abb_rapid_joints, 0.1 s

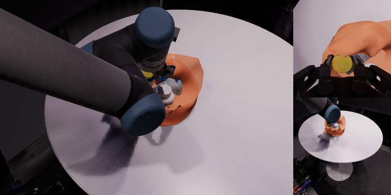R joints -196 -70 117 -148 -62 -43, 598 85 130, 29 40 -87, 53 -82 -21, 38. Camera 180 -388 727, 44 50 -75, 75 -66 0
MoveAbsJ [-196.2,-70.1,117.2,-147.7,-62.3,-43.3], vmax, fine, tool0;
g_MoveTo 37.7;

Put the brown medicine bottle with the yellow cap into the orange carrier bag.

MoveAbsJ [-193.8,-68.6,114.6,-146.0,-66.2,-42.4], vmax, fine, tool0;
g_MoveTo 0.0;
